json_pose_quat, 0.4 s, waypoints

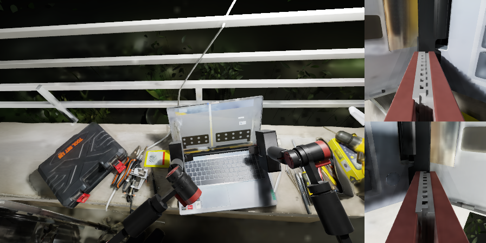R 629 -147 38, 51 10 -85, 84 17 52, 0. L 568 172 38, 52 10 -85, -83 -16 -53, 0. Camera 255 42 844, 51 15 -85, 10 -99 -11
{"right": {"position": [0.629, -0.147, 0.038], "rotation": [0.175, 0.610, 0.744, 0.208], "gripper": 0.000}, "left": {"position": [0.568, 0.172, 0.038], "rotation": [0.213, -0.742, 0.611, -0.174], "gripper": 0.000}}

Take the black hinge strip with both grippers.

{"right": {"position": [0.624, -0.148, 0.037], "rotation": [0.174, 0.612, 0.742, 0.214]}, "left": {"position": [0.562, 0.171, 0.036], "rotation": [0.215, -0.741, 0.612, -0.175]}}
